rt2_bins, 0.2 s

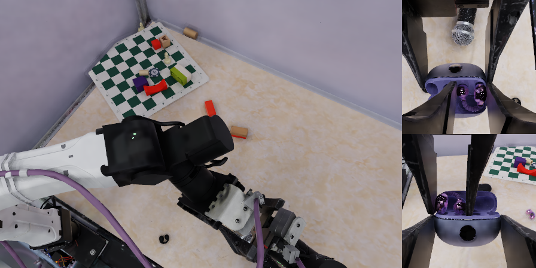R 230 -22 209, 10 99 11, 99 -10 -1, 65. L 216 -7 227, -9 -72 -69, -99 12 1, 29. Camera 142 -5 753, 35 19 -92, 49 -87 1

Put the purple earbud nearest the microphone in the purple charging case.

0 128 128 128 128 128 128 186 128 128 128 128 128 128 255
